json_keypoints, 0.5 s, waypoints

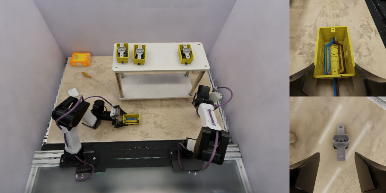R 240 -436 91, 31 -56 -77, -88 -48 0, 67. L 220 35 31, -7 -98 -18, -100 7 1, 60. Camera -166 -26 983, 50 -6 -87, -7 -100 3
{"right": {"points": [203.1, -369.1, 182.7, 278.5, -415.2, 90.6, 202.2, -457.4, 90.4]}, "left": {"points": [227.7, 152.6, 53.0, 179.6, 37.6, 31.7, 259.4, 32.3, 30.5]}}

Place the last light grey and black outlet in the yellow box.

{"right": {"points": [201.9, -375.8, 164.5, 276.4, -421.5, 71.2, 199.2, -464.2, 72.2]}, "left": {"points": [227.7, 152.7, 53.0, 200.0, 36.3, 31.4, 239.4, 33.7, 30.8]}}
